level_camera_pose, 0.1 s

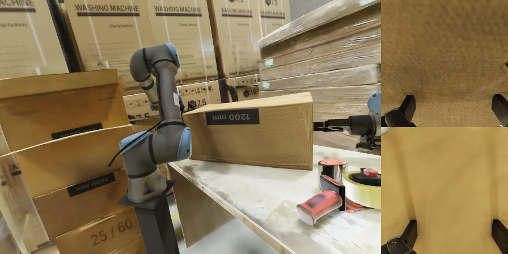R 471 228 674, -83 0 55, -50 -42 -76, 87. L 15 229 972, 45 37 -82, -35 -76 -54, 88. Camera 353, -4 20 98, 98 18 0
R618557419417500555450458424087 L504557493545537418465424446088

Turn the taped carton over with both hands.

R619551419416500555450458424087 L505551493546536419465423446088
